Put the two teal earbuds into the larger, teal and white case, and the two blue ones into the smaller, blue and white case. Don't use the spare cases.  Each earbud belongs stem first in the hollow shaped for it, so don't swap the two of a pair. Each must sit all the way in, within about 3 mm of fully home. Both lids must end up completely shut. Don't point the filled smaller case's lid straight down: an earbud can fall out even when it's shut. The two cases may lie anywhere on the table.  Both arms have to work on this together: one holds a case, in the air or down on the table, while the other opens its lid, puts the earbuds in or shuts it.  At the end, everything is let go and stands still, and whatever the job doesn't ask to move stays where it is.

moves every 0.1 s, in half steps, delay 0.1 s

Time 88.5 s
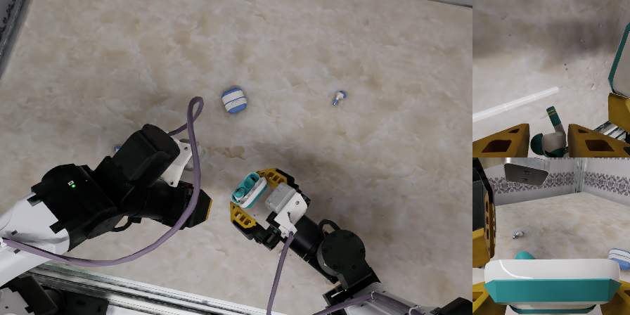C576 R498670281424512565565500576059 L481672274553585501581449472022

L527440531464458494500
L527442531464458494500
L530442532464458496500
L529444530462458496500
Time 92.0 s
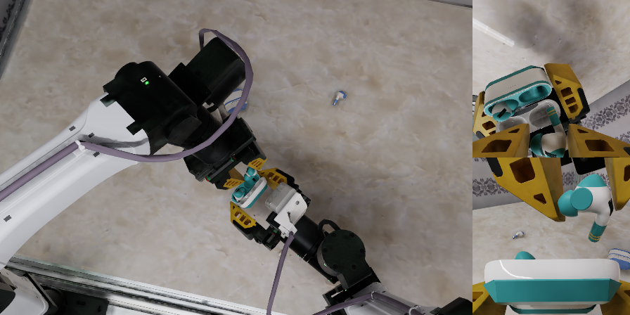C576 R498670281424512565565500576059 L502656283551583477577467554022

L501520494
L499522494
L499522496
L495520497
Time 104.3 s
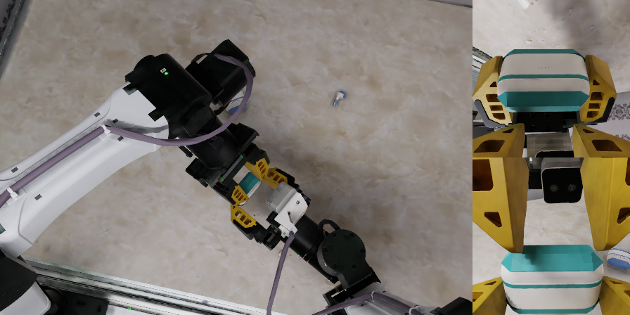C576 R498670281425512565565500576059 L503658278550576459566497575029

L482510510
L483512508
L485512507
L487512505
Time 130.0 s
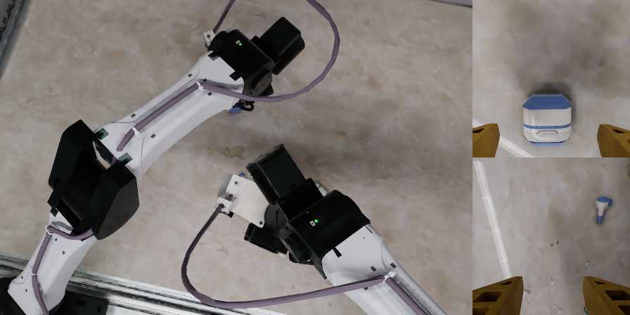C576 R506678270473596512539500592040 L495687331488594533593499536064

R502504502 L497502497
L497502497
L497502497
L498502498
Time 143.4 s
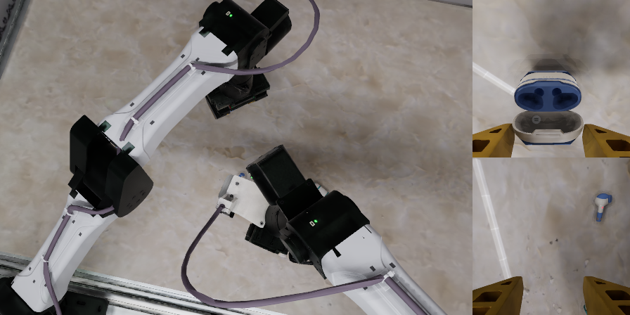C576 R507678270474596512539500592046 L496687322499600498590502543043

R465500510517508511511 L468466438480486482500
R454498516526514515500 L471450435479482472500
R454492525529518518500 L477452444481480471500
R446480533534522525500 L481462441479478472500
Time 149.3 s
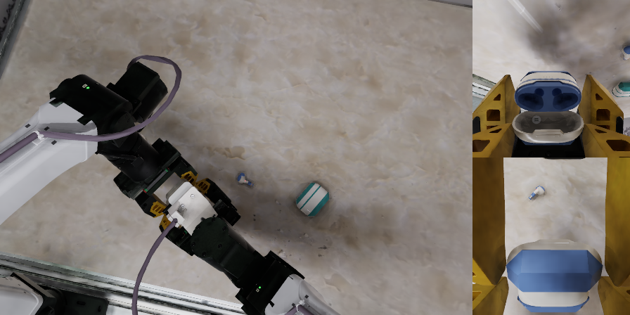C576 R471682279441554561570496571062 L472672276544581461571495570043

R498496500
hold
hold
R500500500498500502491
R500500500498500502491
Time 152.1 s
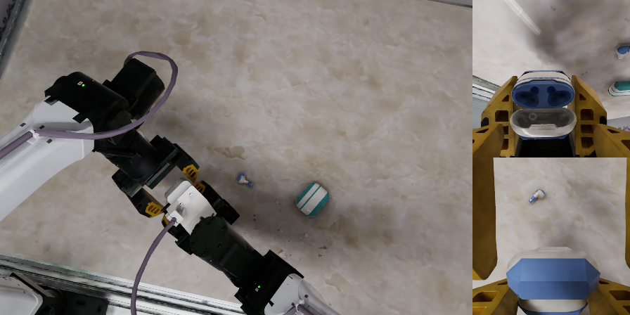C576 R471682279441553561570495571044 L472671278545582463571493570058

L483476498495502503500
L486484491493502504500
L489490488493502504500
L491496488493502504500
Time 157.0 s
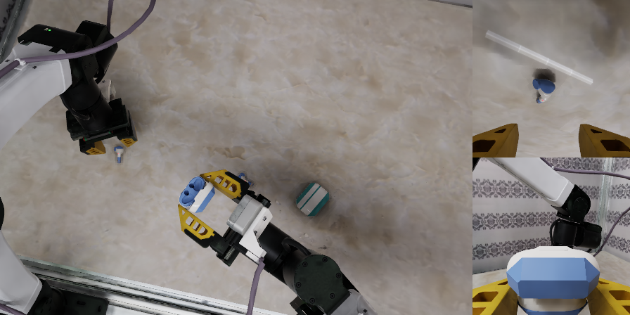C576 R480639275419482556557498582044 L439688303508596472596500528038

R502492498
R502492498
R500494500
R500496500
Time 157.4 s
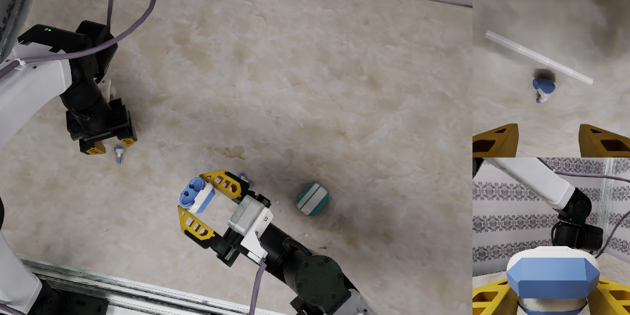C576 R479639275419480555556499583044 L439688303508596472596500528038

hold
hold
hold
hold
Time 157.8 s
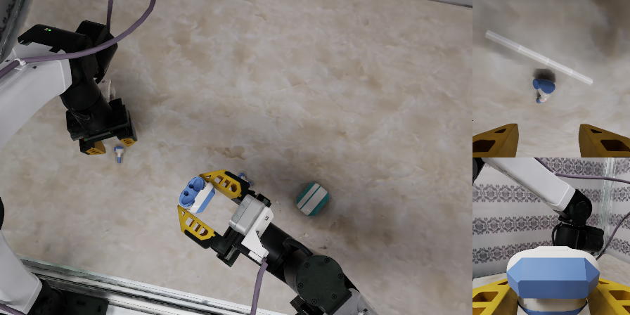C576 R479638275419480555556499583044 L439688303508596472596500528038

L498510500
L495522503
L493532506
L493536506
L493534506
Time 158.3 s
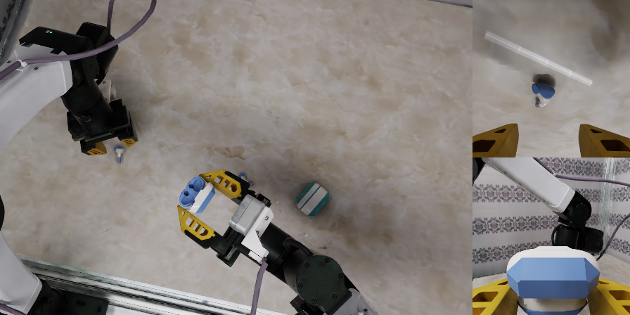C576 R479638275419480555556499583044 L439690303509596473596499528038

L493532506
L493530504
L494530501
L494532499
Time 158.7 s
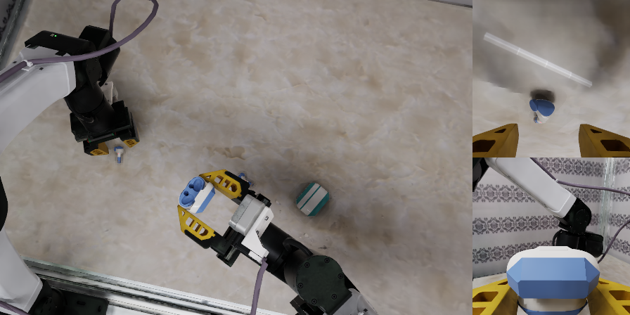C576 R479638275419480555556499583044 L439693304509596473596499529038

L494532501
L494526501
L494520501
L494514499
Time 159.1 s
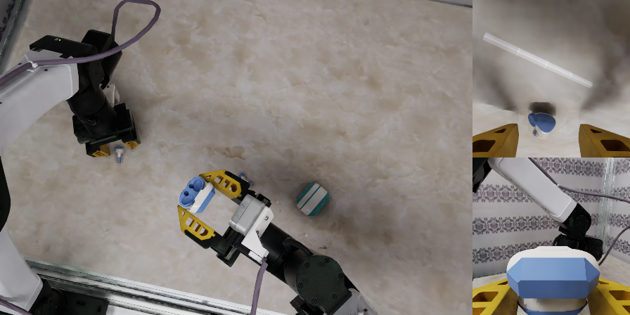C576 R479638275419480555556499583044 L439696304509596473596499529038

L494512499
L493512497
L493512497
L495510497
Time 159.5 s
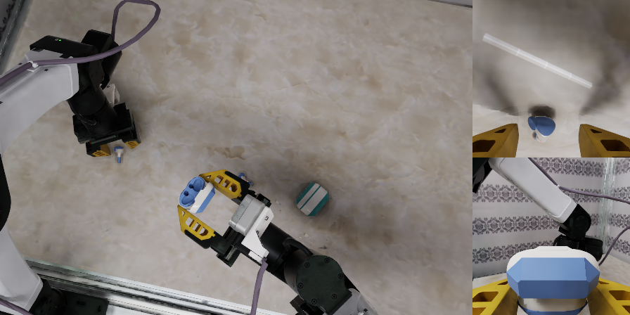C576 R479638275419480555556499583044 L439696304509596473596499529038

L498506498
hold
hold
hold
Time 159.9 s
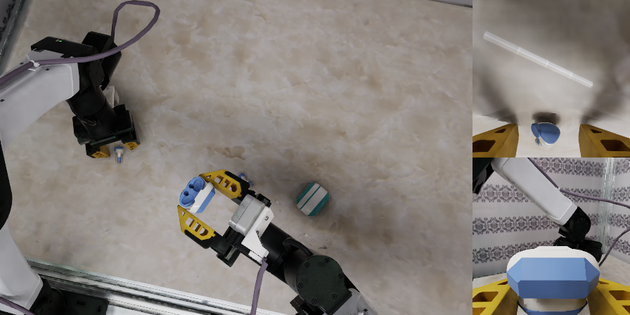C576 R479638275419480555556499583044 L439698304509596472596500529038

hold
L500500500500500498495
L500500500500500498495
L500500500500500500494
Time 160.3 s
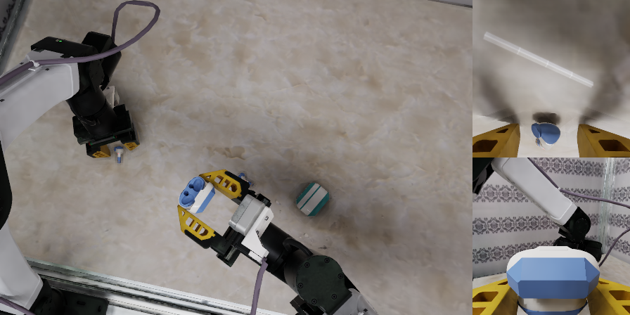C576 R479638275419480555556499583044 L438698304509596472596500529034

L500500500500500500494
L502500500500500500494
L502500500500500500494
L500500500500500500494
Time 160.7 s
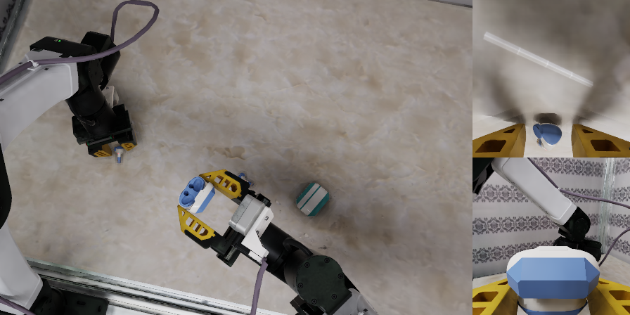C576 R479638275419480555556499583044 L438698304509596472596500529026

L500500500500500500494
L502500500500500500494
L500500500500500500494
L500500500500500500494
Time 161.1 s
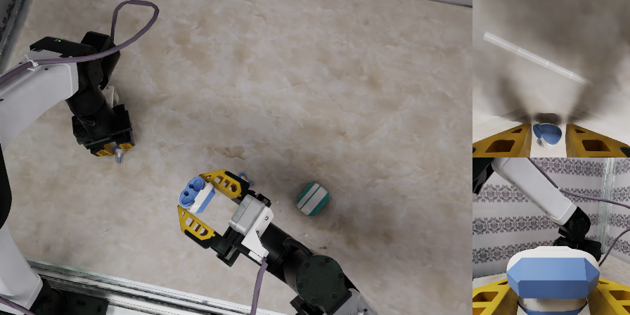C576 R479638275419480555556499583044 L438698304509596472596500529018

L500500500500500500494
L500500500500500500494
L500500500500500500495
L500500500500500500495
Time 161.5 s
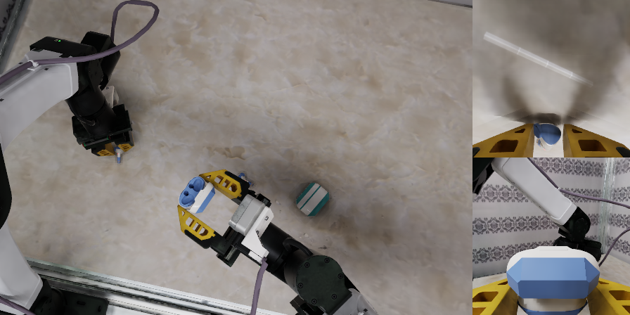C576 R479638275419480555556499583044 L438698304509596472596500529016

L502490500500500500507
L502482500
L507458496503504495500
L515436493507508492500
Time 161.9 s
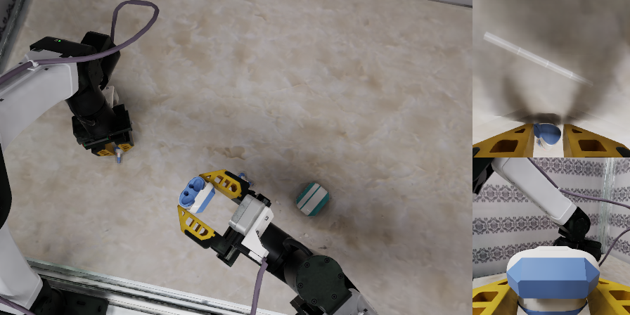C576 R479638275419480555556499583044 L438698304509596472596500528016

L528410486513516483500
L539388483521524473500
L552378476525532466500
L560384464524536462500
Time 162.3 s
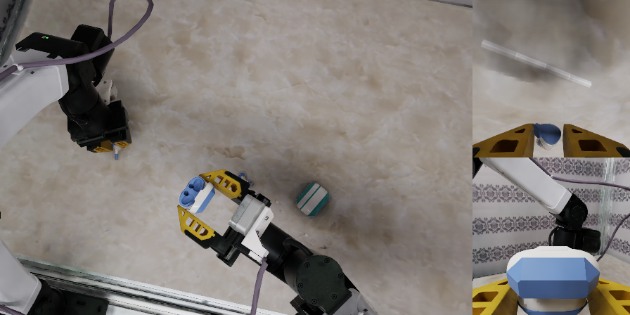C576 R479638275419480555556499583044 L440689304513597478597492522016

L560394456520540463500
L559398452520540463500
L559398454520542463500
L559396454522542462500
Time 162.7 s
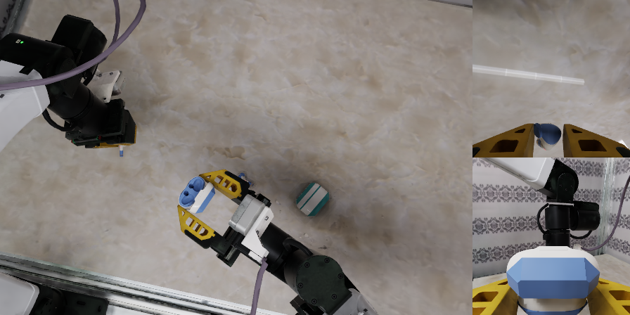C576 R479638275419480555556499583044 L447675301524596488597476502016

L559396454522544462500
L562392457526544461500
L563388459528544461500
L566382465532544460500
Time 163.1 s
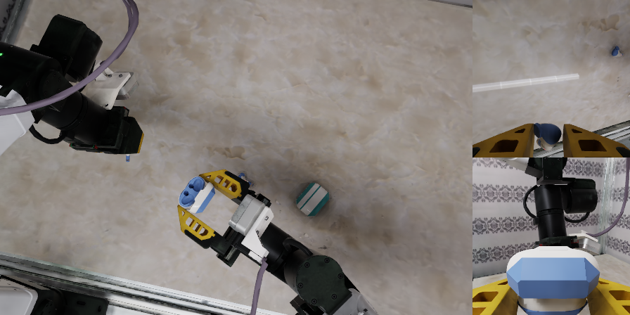C576 R479638275419480555556499583044 L453664296535593491591464481016

L564380465532544460500
L564382463532544460500
L563384461532546460500
L560386458534546460500
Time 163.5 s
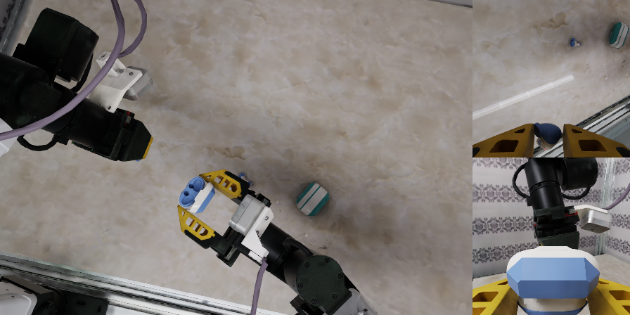C576 R479638275419480555556499583044 L461652293547588495580456459016

L560386458536546459500
L560386456536546459500
L559388454536546457500
L557392454536546457500
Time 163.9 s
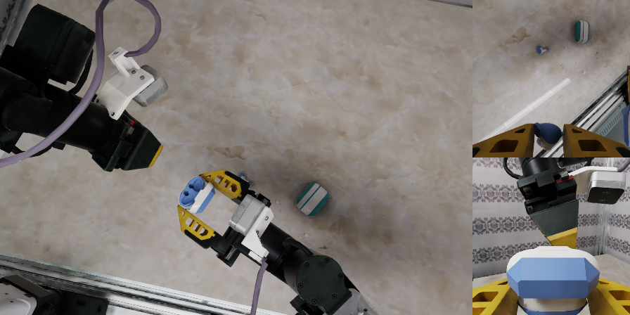C576 R479638275419480555556499583044 L468641289557582496563453438016

L555398453538546457500
L557400451539548456500
L551412454536542459500
L547420463533536462500
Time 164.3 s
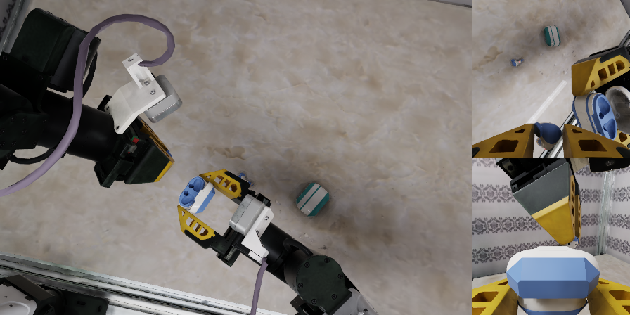C576 R479638275419480555556499583044 L474634283565575492544454423016

L541428470529530465500
L536436476528526467500
L532438477524522470500
L529442475522520470500
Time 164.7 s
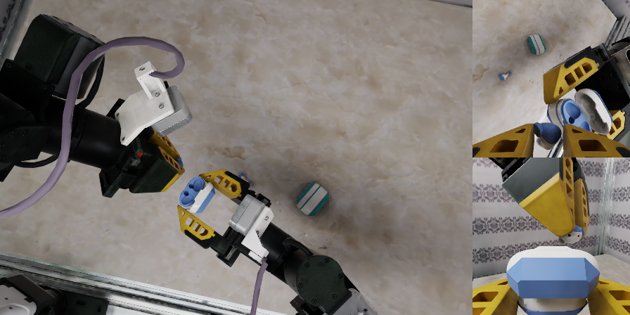C576 R479638275419480555556499583044 L478631280570571490531457415016

L529448473521520473500
L528452471519520473500
L523456474517516476500
L520458479514514479500
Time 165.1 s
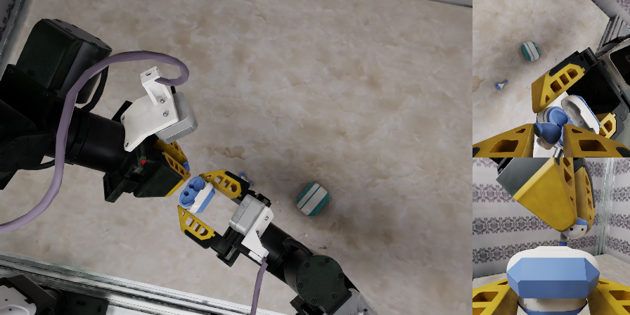C576 R479638275419480555556499583044 L480630278572569488525459412016

L516456482514510479500
L515456484512510479500
L515456484512510479500
L515456482512510481500
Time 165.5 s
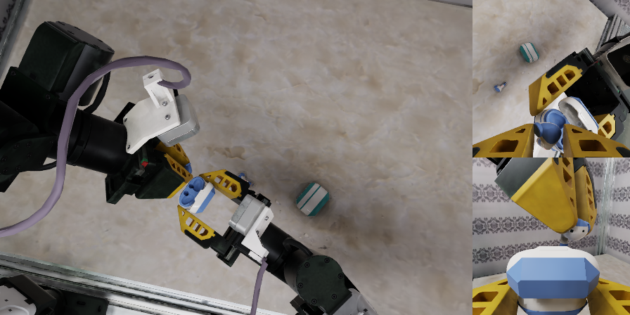C576 R479638275419480555556499583044 L481629278573568488523460411016

L511462485511508483500
L508474490506506489500
L504488499503502493500
hold
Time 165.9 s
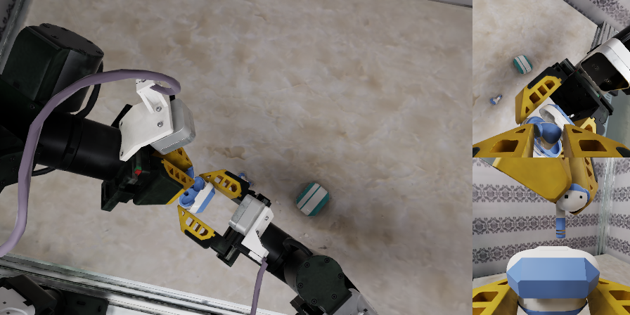C576 R479638275419480555556499583044 L482624276577563488517463409016

hold
L498504502
L498504502
L498504502
L498504502
L498504502
L498504500
L498504500
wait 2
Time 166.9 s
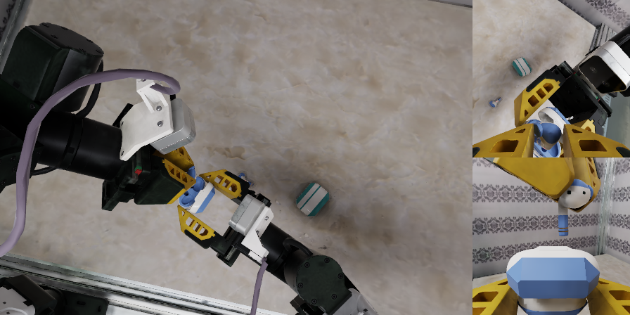C576 R479638275419480555556499583044 L482624276578562488516463409016

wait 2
L500504500
L499508496
L499512496
L501512496
L503506495
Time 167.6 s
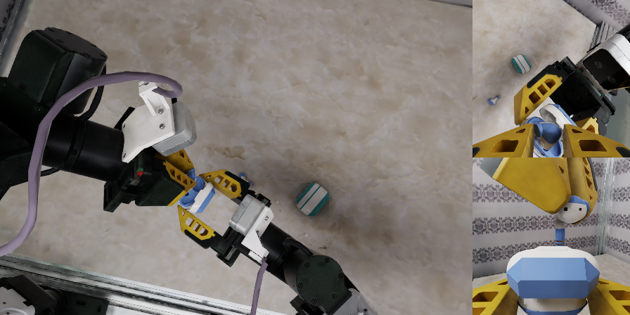C576 R479638275419480555556499583044 L482626275577562487516462409016

L503504497
L505504497
L503502497
L503498497
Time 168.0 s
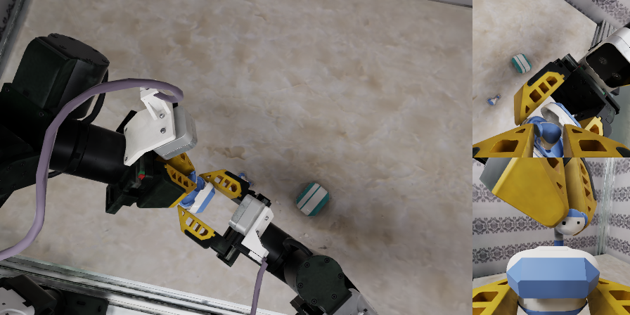C576 R479638275419480555556499583044 L482628275577562487516462409016

L502496500
L502494498
L502496498
L502496498
